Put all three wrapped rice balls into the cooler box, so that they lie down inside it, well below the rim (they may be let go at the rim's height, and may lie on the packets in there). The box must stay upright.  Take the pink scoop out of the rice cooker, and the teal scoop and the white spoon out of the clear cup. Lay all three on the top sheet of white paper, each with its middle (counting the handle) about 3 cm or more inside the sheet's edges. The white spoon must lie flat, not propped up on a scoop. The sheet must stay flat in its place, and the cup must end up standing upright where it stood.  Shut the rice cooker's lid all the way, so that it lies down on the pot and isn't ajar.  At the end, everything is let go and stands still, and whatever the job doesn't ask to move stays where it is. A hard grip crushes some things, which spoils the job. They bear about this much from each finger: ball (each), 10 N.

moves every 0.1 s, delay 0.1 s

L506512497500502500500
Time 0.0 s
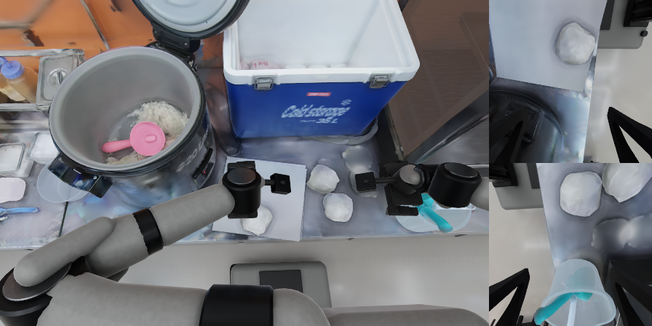C567 R595681304503600497503503600089e648591254 L501678303501600499503499400089e448592249

L511525494500504500500
L521541488499506500500
L523550487499507500500
L523552487499508500500e514532523
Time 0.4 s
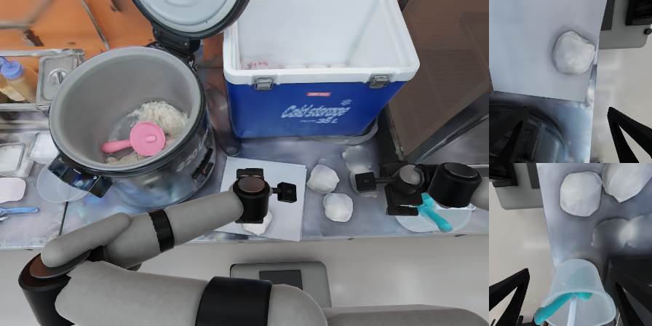C567 R595681304503600497503503600089e648591254 L507689301500600500496500400089e449598254

L520550489499507500500e515530520
L511538495500506500500
L507529497500505499500
L502517497
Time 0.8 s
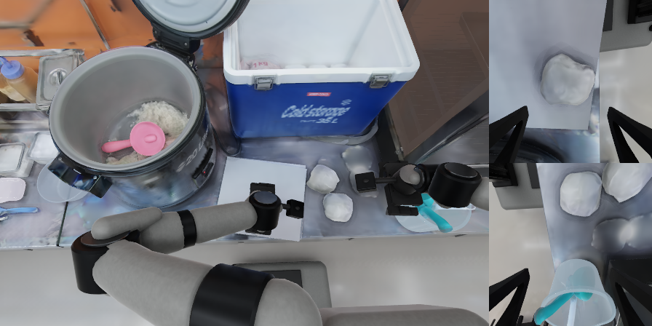C567 R595681304503600497503503600089e648591254 L514706299500600500487500401089e454609261

L499509496
L500502497
L500502498
L499502498
L499502498
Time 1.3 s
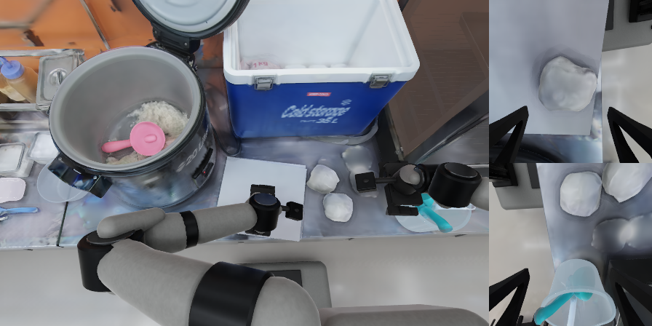C567 R595681304503600497503503600089e648591254 L514709299499600500486500401089e455611261

L499501498
hold
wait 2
R512497496500511500494 L500511502
R523494493501521500494 L499521504
